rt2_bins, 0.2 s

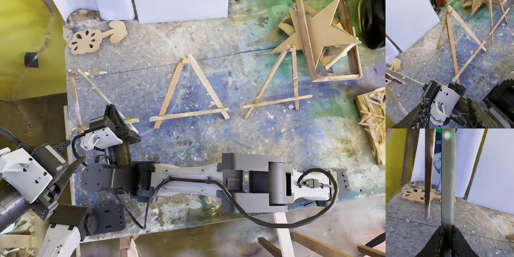R 260 183 160, 99 7 -8, 9 -97 21, 8. L 132 201 367, 56 -60 -57, -79 -59 -16, 33. Camera 52 16 820, 20 -3 -98, -15 -99 0

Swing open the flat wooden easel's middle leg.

0 127 129 125 130 130 127 255 128 128 128 128 128 128 166
